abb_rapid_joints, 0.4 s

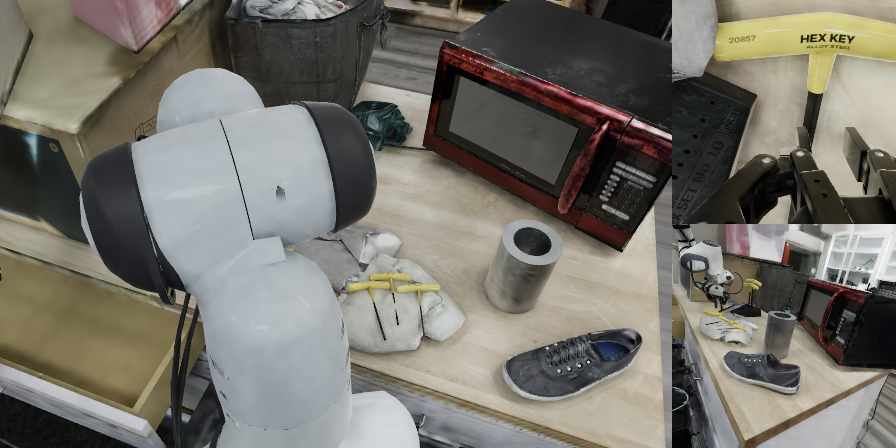R joints 38 7 1 -145 48 172 -58, 436 303 35, 23 31 -92, -77 64 2, 31. Camera -151 -93 854, 62 22 -76, 33 -94 -1
MoveAbsJ [38.3,7.0,0.6,-145.4,48.1,172.5,-58.3], vmax, fine, tool0;
g_MoveTo 31.1;

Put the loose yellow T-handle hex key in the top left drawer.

MoveAbsJ [36.7,11.6,2.8,-142.6,52.4,175.3,-62.3], vmax, fine, tool0;
g_MoveTo 31.3;
